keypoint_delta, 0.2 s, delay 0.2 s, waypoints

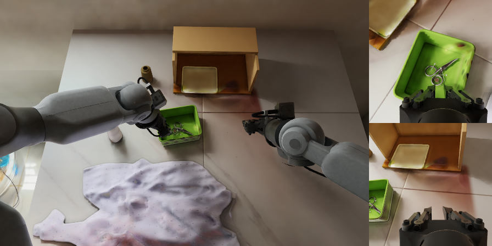R 207 837 423, -21 81 55, 98 13 18, 25. L -48 901 419, 32 93 17, 50 -1 -87, 19. Camera 936, 0 89 45, 100 0 0

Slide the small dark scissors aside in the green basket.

R500502499495499499504500501 L500499502496501502502500495
